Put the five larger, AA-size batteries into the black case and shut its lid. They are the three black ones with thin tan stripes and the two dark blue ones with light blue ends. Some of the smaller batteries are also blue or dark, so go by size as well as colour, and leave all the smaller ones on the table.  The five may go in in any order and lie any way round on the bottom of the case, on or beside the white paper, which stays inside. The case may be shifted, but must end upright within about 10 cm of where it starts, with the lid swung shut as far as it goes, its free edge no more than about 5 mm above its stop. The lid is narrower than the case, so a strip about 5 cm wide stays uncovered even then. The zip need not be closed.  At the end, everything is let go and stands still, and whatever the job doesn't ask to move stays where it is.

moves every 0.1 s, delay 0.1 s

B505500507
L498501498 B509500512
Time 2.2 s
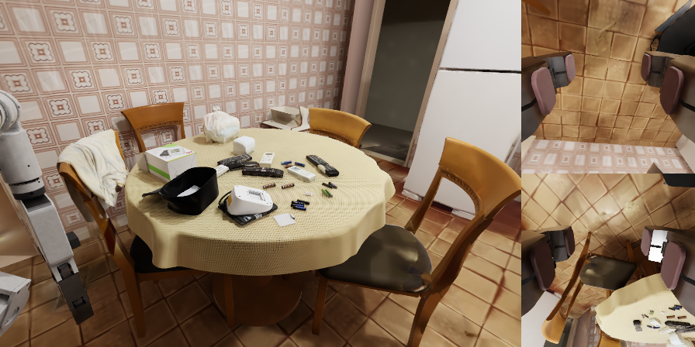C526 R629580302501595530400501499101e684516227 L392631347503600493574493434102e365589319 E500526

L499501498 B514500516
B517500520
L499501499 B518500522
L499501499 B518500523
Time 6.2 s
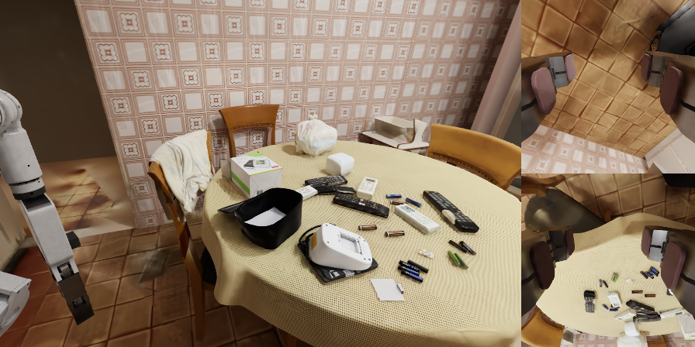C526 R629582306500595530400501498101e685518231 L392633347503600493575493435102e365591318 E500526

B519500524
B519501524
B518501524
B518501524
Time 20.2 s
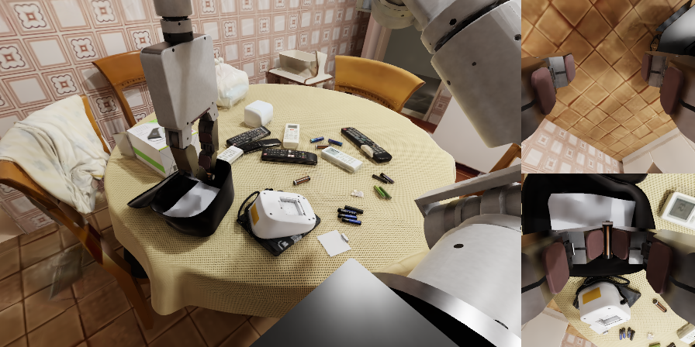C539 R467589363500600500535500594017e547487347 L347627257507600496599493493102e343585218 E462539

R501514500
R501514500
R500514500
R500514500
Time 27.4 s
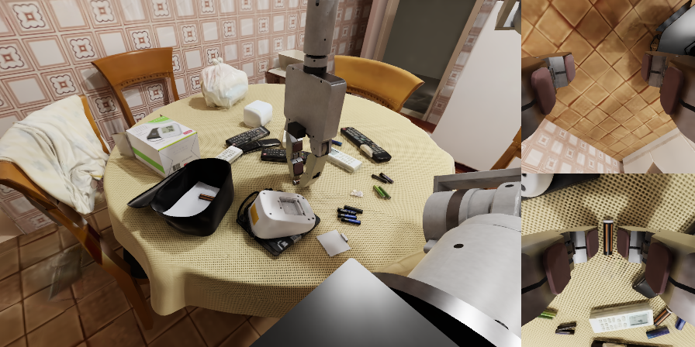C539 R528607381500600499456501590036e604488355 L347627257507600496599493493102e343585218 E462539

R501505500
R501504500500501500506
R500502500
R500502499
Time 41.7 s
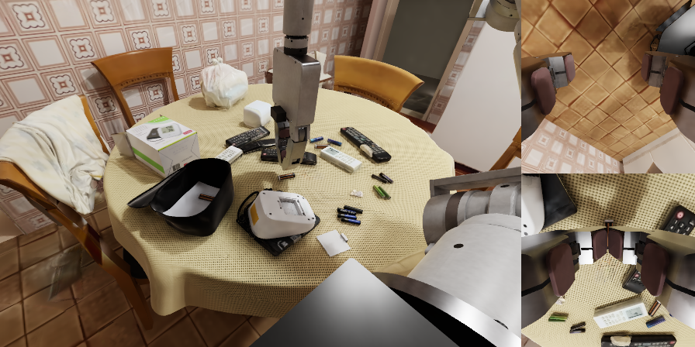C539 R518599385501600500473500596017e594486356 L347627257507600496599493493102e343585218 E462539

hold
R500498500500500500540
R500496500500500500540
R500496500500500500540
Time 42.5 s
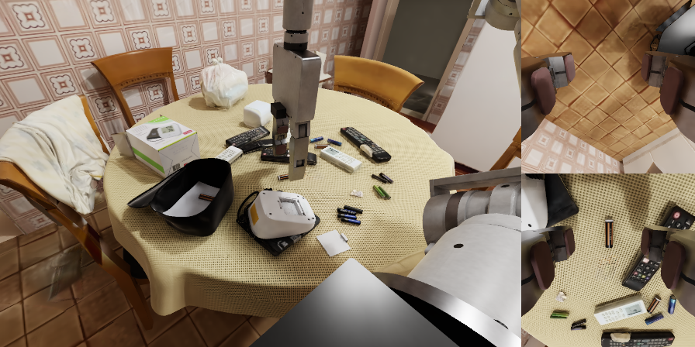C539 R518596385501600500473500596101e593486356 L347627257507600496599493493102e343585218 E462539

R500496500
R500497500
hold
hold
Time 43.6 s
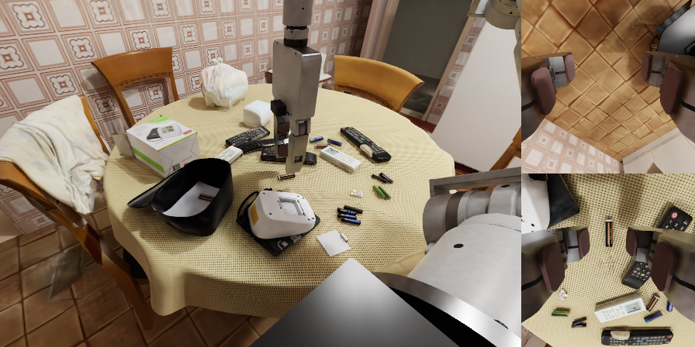C539 R518595385501600500473500596049e593486355 L347627257507600496599493493102e343585218 E462539

R501511500
R501512500
R501513501500501500509
R502513501
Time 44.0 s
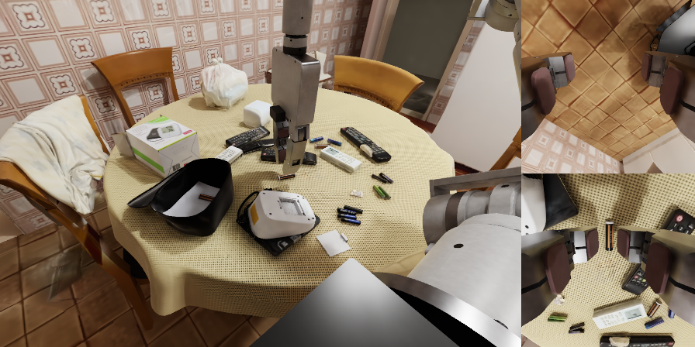C539 R517599385500600500472500596035e594487356 L347627257507600496599493493102e343585218 E462539

R502512500
R501512500500500500507
R500513500
R501513500
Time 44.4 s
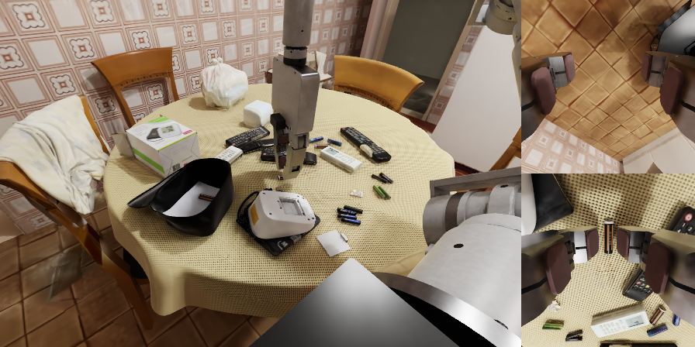C539 R518604385500600500472500596032e594488357 L347627257507600496599493493102e343585218 E462539

R501510500
R500508500500501500508
R500506500
R501504499
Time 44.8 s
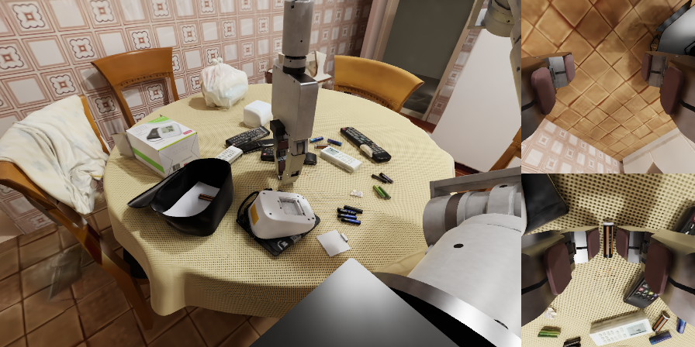C539 R518608385500600500472500596029e594488358 L347627257507600496599493493102e343585218 E462539

R501503499500500500508
R500502500
hold
R500501500500501500506
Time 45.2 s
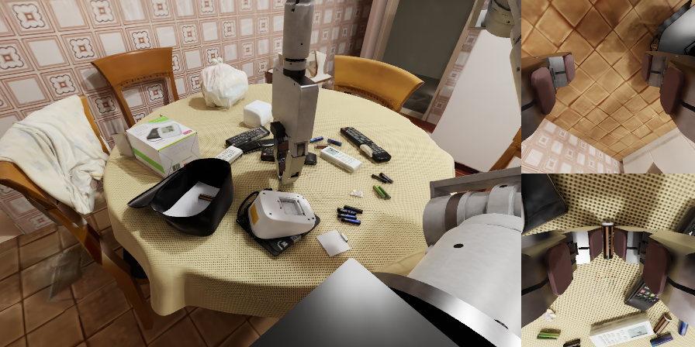C539 R518609385500600500472500596025e595489359 L347627257507600496599493493102e343585218 E462539

R500501500500501500486
R500501500500501500488
R500499500500501500505
R501498500
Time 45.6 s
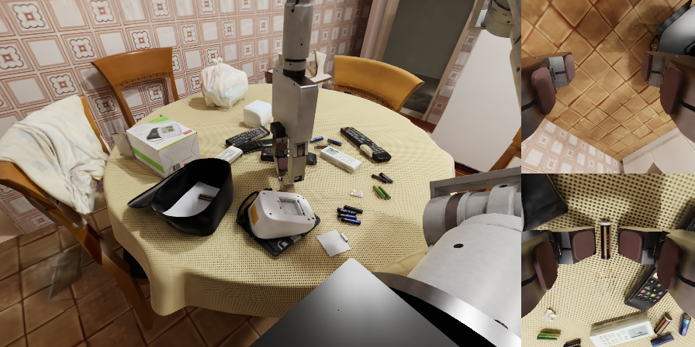C539 R518609385500600500473500596018e595489359 L347627257507600496599493493102e343585218 E462539

hold
hold
hold
hold
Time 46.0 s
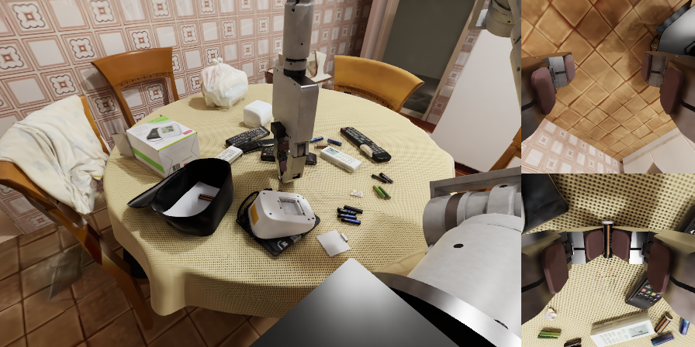C539 R518609385500600500473500596017e595489358 L347627257507600496599493493102e343585218 E462539

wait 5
R500499500
R500498500
R500496500
R500495500
R500492500
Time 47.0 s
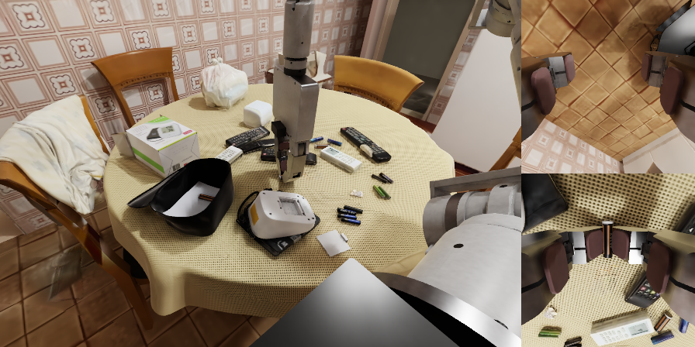C539 R519608385501600500473500596017e595488358 L347627257507600496599493493102e343585218 E462539

R500490500
R499488500
R499488500
R499488501
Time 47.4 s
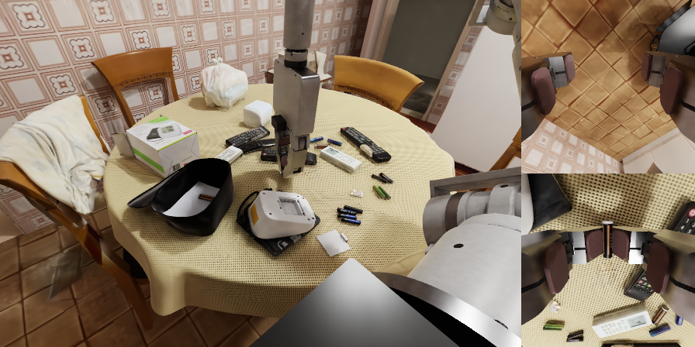C539 R519604385501600500474500596017e594488357 L347627257507600496599493493102e343585218 E462539

R500489501
R500489500
R500488500
R500493500
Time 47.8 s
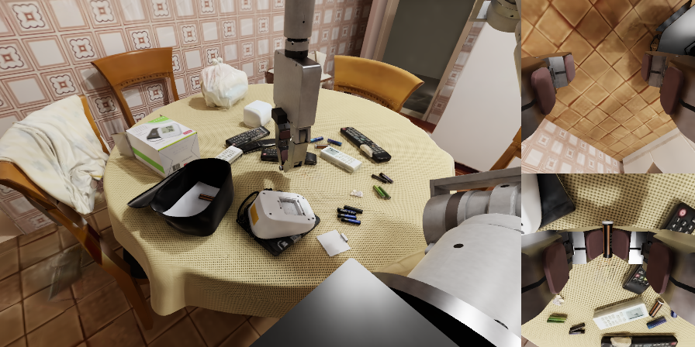C539 R519599385501600500474500596017e594487356 L347627257507600496599493493102e343585218 E462539

R499498500
hold
hold
R495496501500502500500
R490493502500504499500
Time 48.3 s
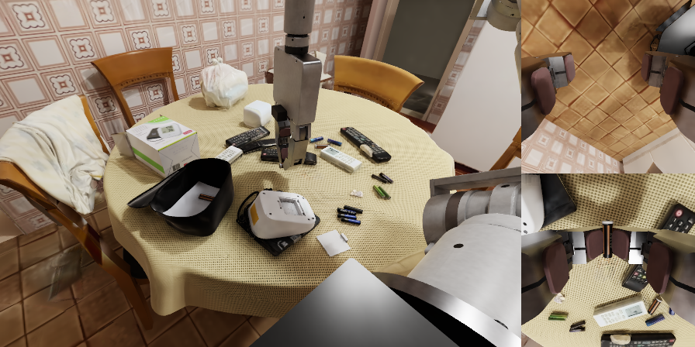C539 R518598385501600500474500597017e593486356 L347627257507600496599493493102e343585218 E462539

R488493503500504499500
R491495502
R492495500501504500500
R489494499501505500500
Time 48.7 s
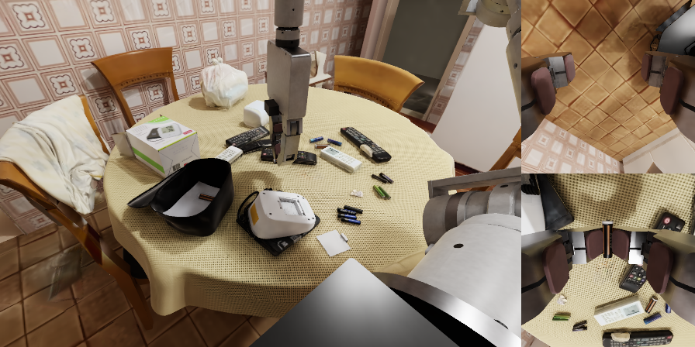C539 R514595386501600501478500598017e588485355 L347627257507600496599493493102e343585218 E462539

R487493499501505500500
R492495499500503500500
R492495498500503499500
R489494498501504499500
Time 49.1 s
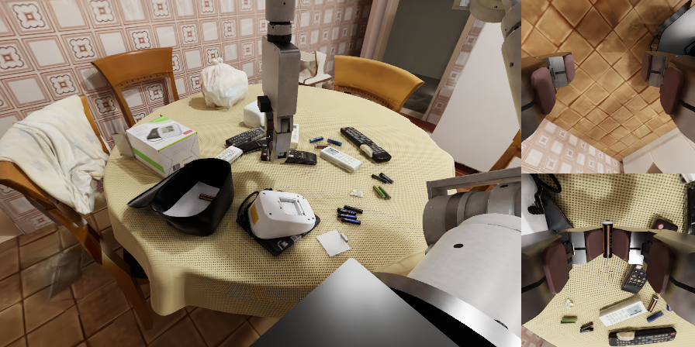C539 R510593386502600501484499599017e584484354 L347627257507600496599493493102e343585218 E462539

R487494498501505500500
R492496499500503500500
R492496498500503500500
R489494497501504500500
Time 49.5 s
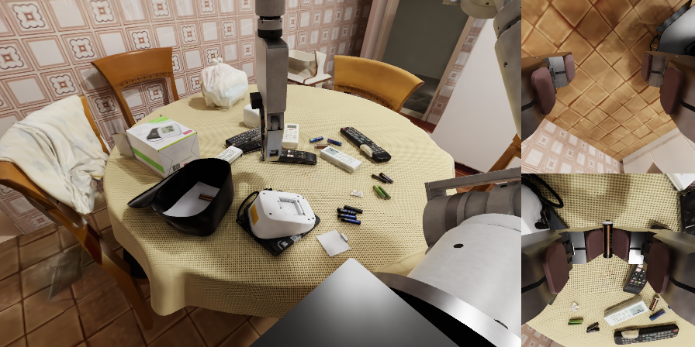C539 R506591385502600502489498599017e580483353 L347627257507600496599493493102e343585218 E462539

R487493496501504500500
R491496497500503500500
R491496497500503500500
R489495496500504500500
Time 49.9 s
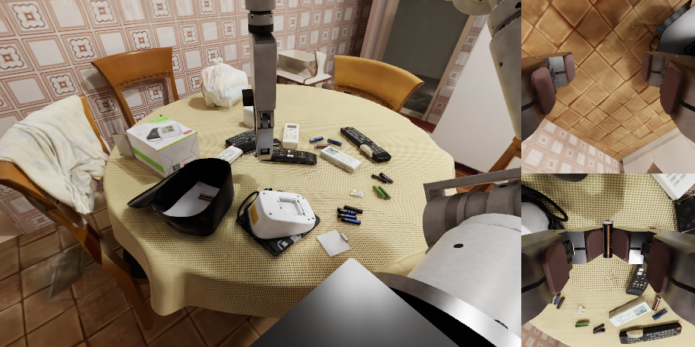C539 R502588384502600502495498600017e575482352 L347627257507600496599493493102e343585218 E462539

R487494496500505500500
R490496497501504500500
R490496496501503500500
R489495494500503500500
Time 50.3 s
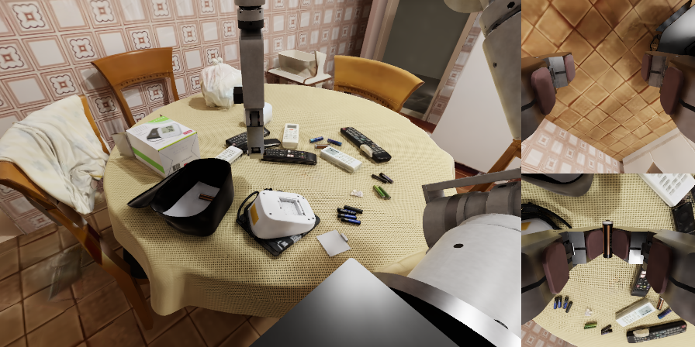C539 R498587382502600503500497600017e571482350 L347627257507600496599493493102e343585218 E462539

R488495494500504500500
R490497496500504500500
R490497495500503500500
R489496494500503500500
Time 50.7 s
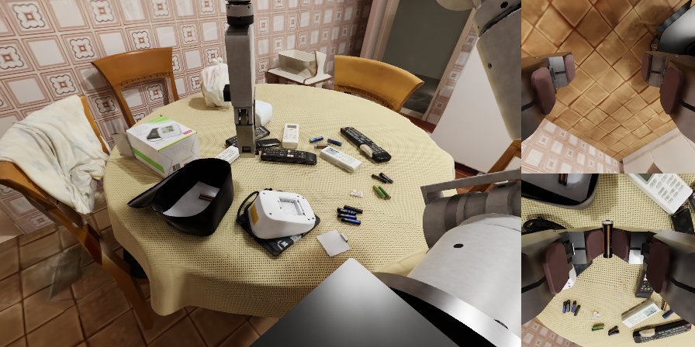C539 R492585380502600503506497600017e566482349 L347627257507600496599493493102e343585218 E462539

R488495494500504500500
R490496494500504500500
R490497494500503500500
R489496493500503500500
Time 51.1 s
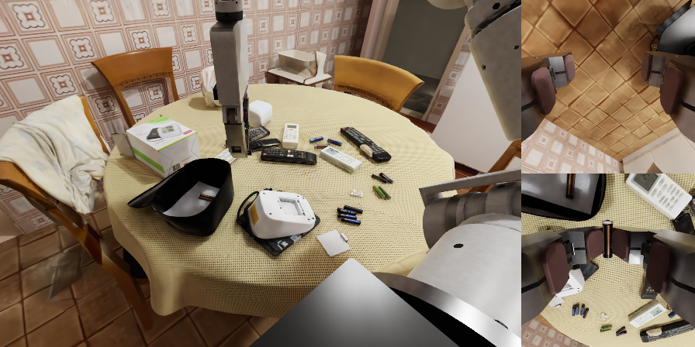C539 R488583377502600503511497599017e562481347 L347627257507600496599493493102e343585218 E462539

R488496493500504501500
R489497493500503501500
R490497493500503500500
R489496492500503500500
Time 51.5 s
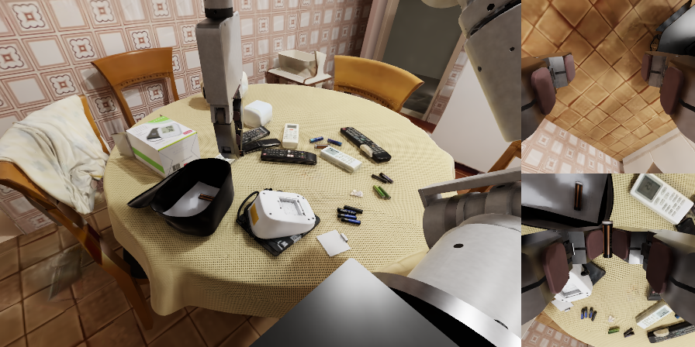C539 R484581374501600502515497599017e559481345 L347627257507600496599493493102e343585218 E462539

R489496492500503500500
R489497492500504500500
R489497492500504500500
R490497491500503500500
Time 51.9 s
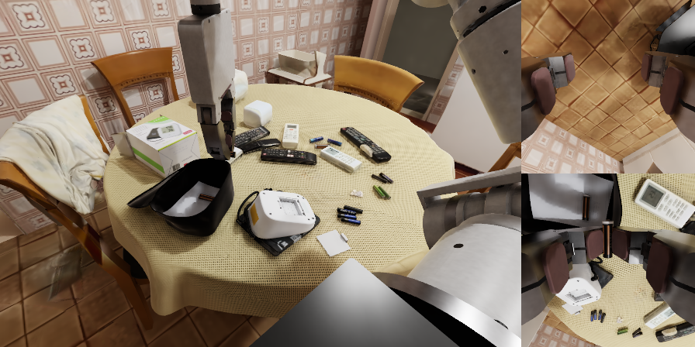C539 R479580372501600502520497598017e555482344 L347627257507600496599493493102e343585218 E462539

R489497491500503500500
R489497491499503501500
R494499495
R496499495500502500500
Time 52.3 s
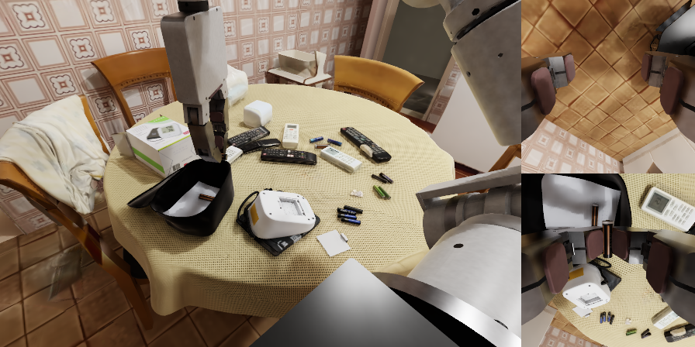C539 R475579368501600502524498597017e551482342 L347627257507600496599493493102e343585218 E462539

R493498493
R492498493500502500500
R493499494
R494499495500502500500
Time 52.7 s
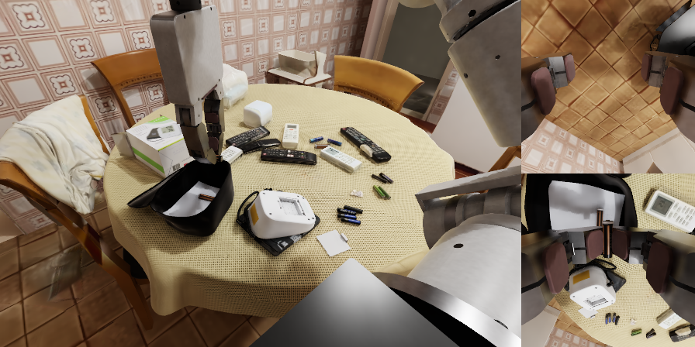C539 R472578365501600502527498596017e548482340 L347627257507600496599493493102e343585218 E462539

R495498495499502500500
R496499496
R496500496500502500500
R497499496
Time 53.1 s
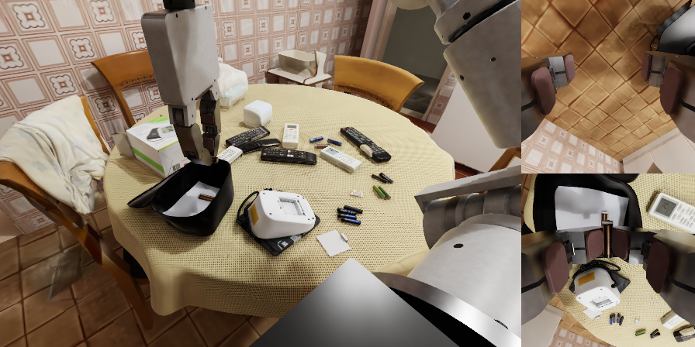C539 R470578363501600501529499596017e546483340 L347627257507600496599493493102e343585218 E462539

R497499496
R497499496500501500500
R497499497
R497500497500501500500
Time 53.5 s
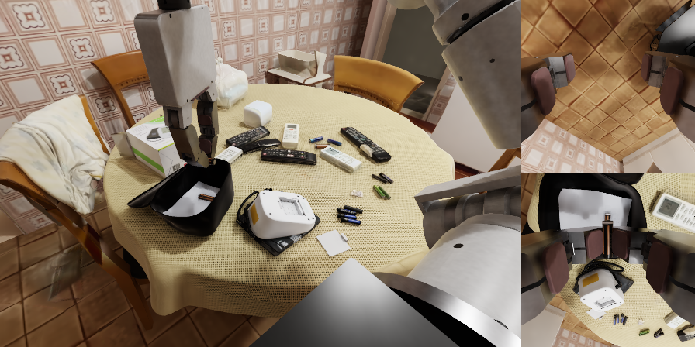C539 R469578362501600501530499595017e545483339 L347627257507600496599493493102e343585218 E462539

R498500497
R498499498499501500500
R498499498
R498500498500501500500
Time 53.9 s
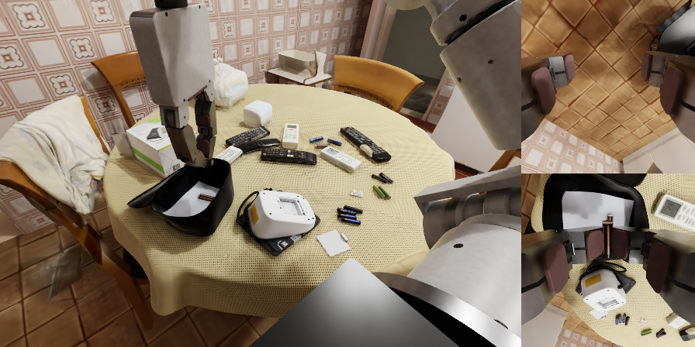C539 R468577361501600500531499595017e544483338 L347627257507600496599493493102e343585218 E462539

R498500498
R499499498
R499499498500501500500
R498500498
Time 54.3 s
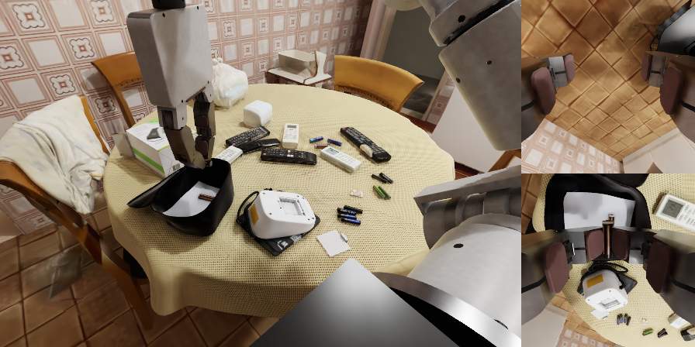C539 R468577360501600500532499595017e544483338 L347627257507600496599493493102e343585218 E462539

R498500498
R498499498500501500500
R498499498
R499500498500501500500
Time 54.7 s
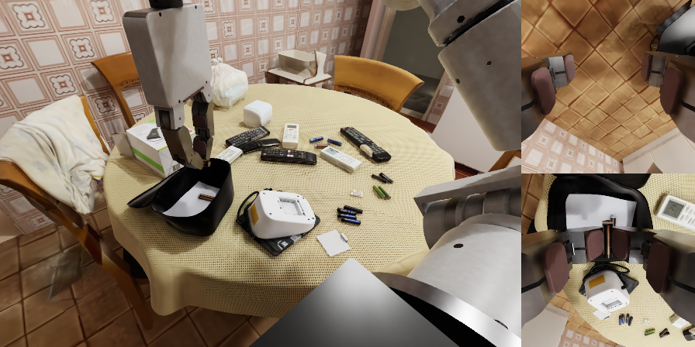C539 R467577359501600500533499595017e543483338 L347627257507600496599493493102e343585218 E462539

R499500498
hold
hold
hold
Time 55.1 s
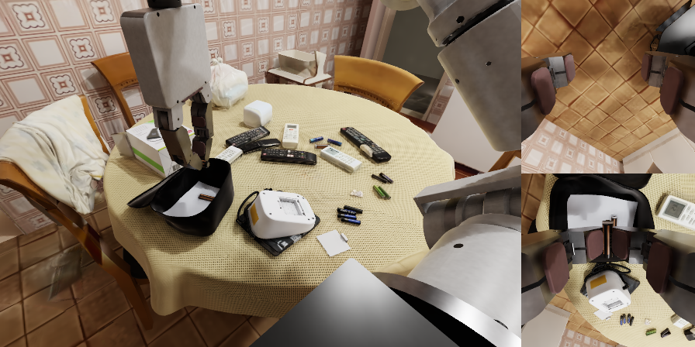C539 R466577359501600500533499594017e543483337 L347627257507600496599493493102e343585218 E462539

hold
R500506500
R500512500
R500508500
R500508500
R500512500
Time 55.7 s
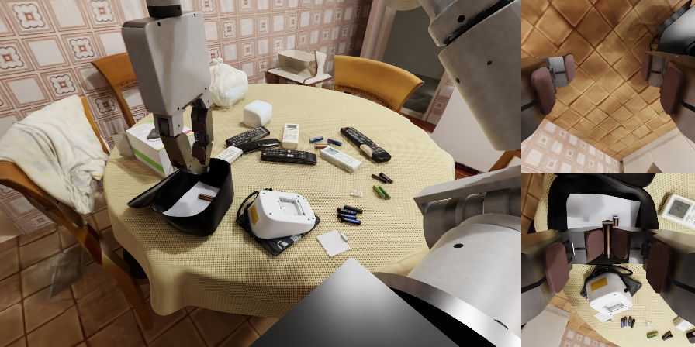C539 R466580358501600500533500594017e543483338 L347627257507600496599493493102e343585218 E462539

R501509499
R501509500
R500512500
R501509500
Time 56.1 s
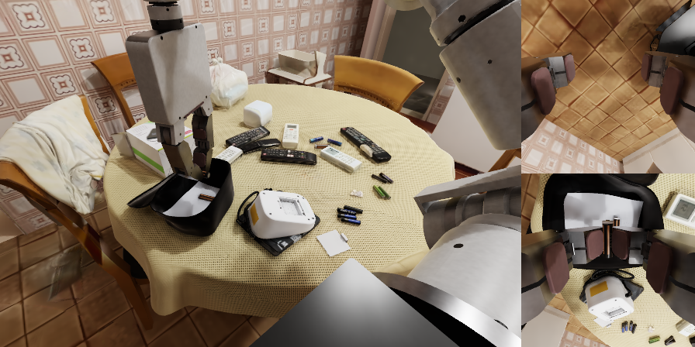C539 R466584358501600500533500594017e544483339 L347627257507600496599493493102e343585218 E462539

R501509500
R500513500
R501510500
R501509500
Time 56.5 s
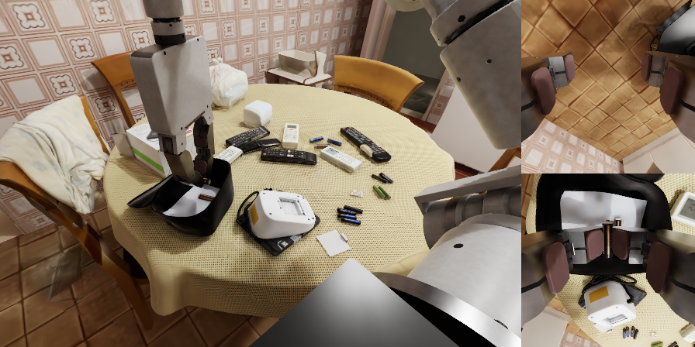C539 R466589358501600500533500594017e545484340 L347627257507600496599493493102e343585218 E462539

R500512500
R501509500
R501509500
R500512500
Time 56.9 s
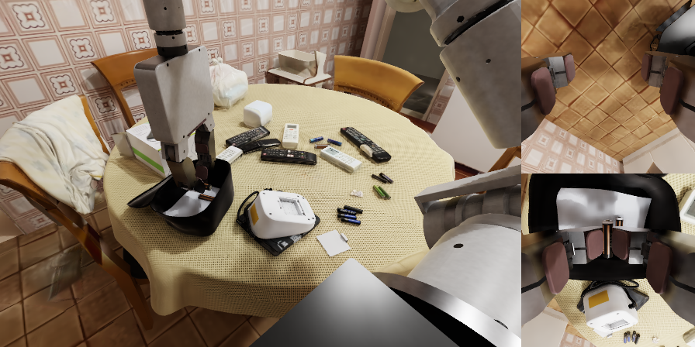C539 R466593357500600500533500594017e545484341 L347627257507600496599493493102e343585218 E462539

R501509500
R501509500
R500512500
R500510500
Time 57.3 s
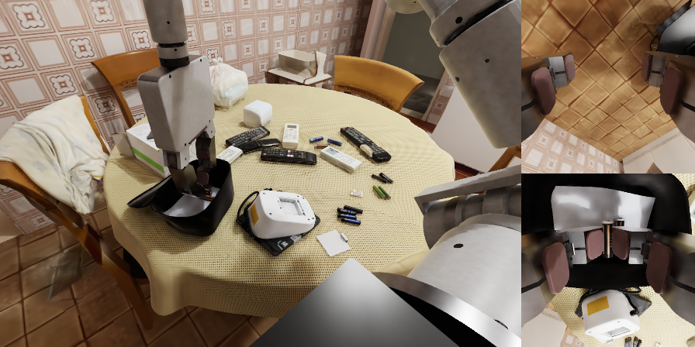C539 R466597357500600500533500594017e546484342 L347627257507600496599493493102e343585218 E462539

R501510500
R500512501
R501509500
R501505500
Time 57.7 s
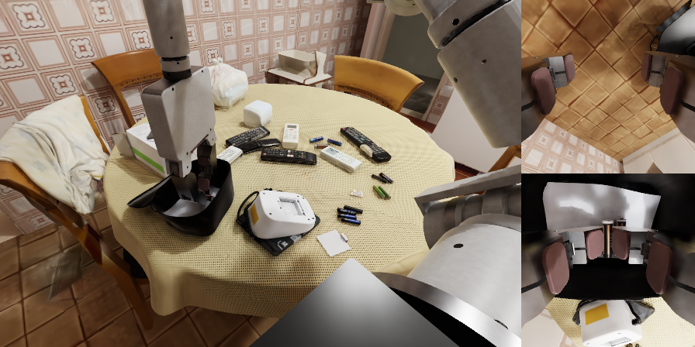C539 R466602358500600500533500594017e546485343 L347627257507600496599493493102e343585218 E462539

R500504500
R500502500500501500521
R500500500500501500521
R500494500500500500506
